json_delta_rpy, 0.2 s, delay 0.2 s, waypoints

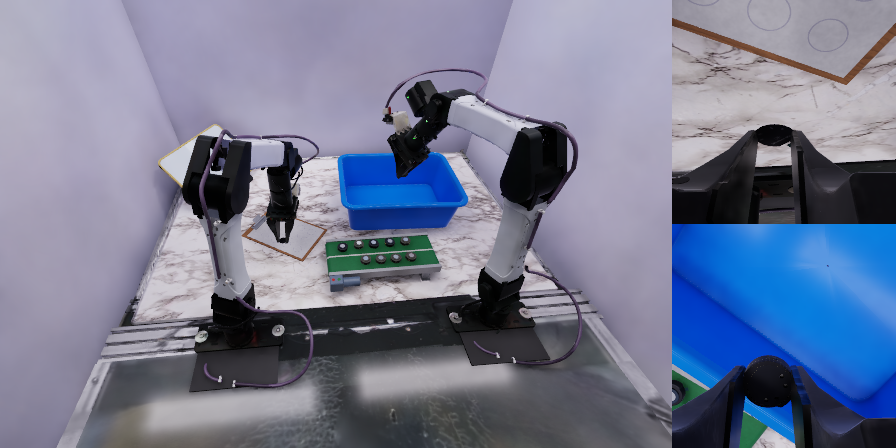R 373 -144 200, 42 33 -84, 60 -80 -2, 28. L 255 207 75, -4 1 -100, -12 -99 0, 22. Camera -386 112 710, 73 -6 -68, -8 -100 0

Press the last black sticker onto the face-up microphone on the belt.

{"right": {"position": {"x": -30.3, "y": 18.7, "z": 21.0}, "rotation": {"roll": 0.4, "pitch": -1.0, "yaw": 0.6}, "grip": 0.17}, "left": {"position": {"x": -11.1, "y": 10.1, "z": 19.2}, "rotation": {"roll": -0.3, "pitch": -1.0, "yaw": -6.5}, "grip": 0.13}}
